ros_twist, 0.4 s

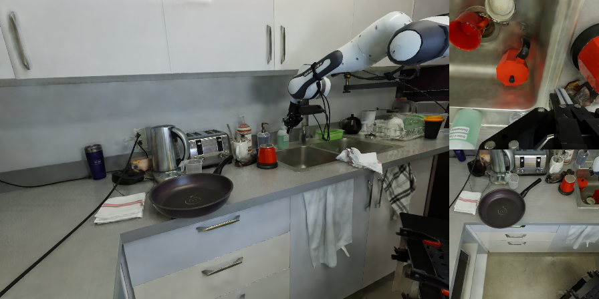R 664 -436 358, 32 -18 -93, 52 85 2, 0. Camera 355 708 573, 52 -82 -25, -85 -52 -7

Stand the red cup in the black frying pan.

twist: {linear: {x: 0.179, y: 0.131, z: -0.047}, angular: {x: -0.06, y: -0.10, z: 0.19}}
gripper: {position: 0.000}
